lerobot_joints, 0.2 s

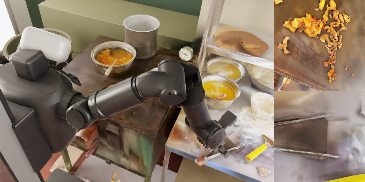R joints 14 -129 51 -106 -143 -8 6, 327 -679 37, 46 -26 -85, -50 -87 0, 71. L joints -12 54 -13 -148 63 73 -5, 334 77 73, 33 -62 -71, -89 -46 0, 92. Camera -446 -608 1006, 67 30 -68, 43 -90 2
{"right_j1.pos": 13.9, "right_j2.pos": -129.2, "right_j3.pos": 51.5, "right_j4.pos": -105.8, "right_j5.pos": -143.2, "right_j6.pos": -8.1, "right_j7.pos": 5.7, "right_grip.pos": 77, "left_j1.pos": -12.4, "left_j2.pos": 54.4, "left_j3.pos": -13.5, "left_j4.pos": -148.3, "left_j5.pos": 62.7, "left_j6.pos": 73.5, "left_j7.pos": -5.2, "left_grip.pos": 100}

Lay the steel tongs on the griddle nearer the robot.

{"right_j1.pos": 16.3, "right_j2.pos": -126.7, "right_j3.pos": 48.7, "right_j4.pos": -103.0, "right_j5.pos": -142.7, "right_j6.pos": -7.8, "right_j7.pos": 4.9, "right_grip.pos": 78, "left_j1.pos": -12.4, "left_j2.pos": 54.4, "left_j3.pos": -13.5, "left_j4.pos": -148.3, "left_j5.pos": 62.7, "left_j6.pos": 73.5, "left_j7.pos": -5.2, "left_grip.pos": 100}
